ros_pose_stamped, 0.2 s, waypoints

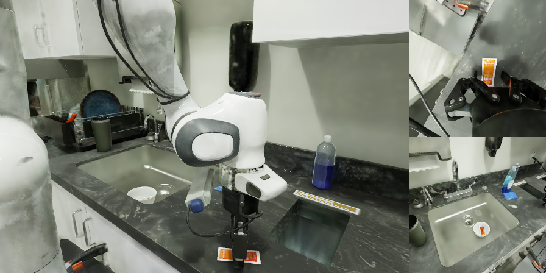R 299 -262 10, -1 0 -100, 89 46 -1, 72. Camera -107 -454 405, 79 54 -28, 56 -83 -1
pose: {position: {x: 0.2992, y: -0.2617, z: 0.0100}, orientation: {x: -0.520, y: -0.854, z: 0.002, w: 0.005}}
gripper: {position: 0.0716}

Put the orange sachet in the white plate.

pose: {position: {x: 0.2981, y: -0.2630, z: 0.0093}, orientation: {x: -0.522, y: -0.853, z: 0.003, w: 0.004}}
gripper: {position: 0.0719}
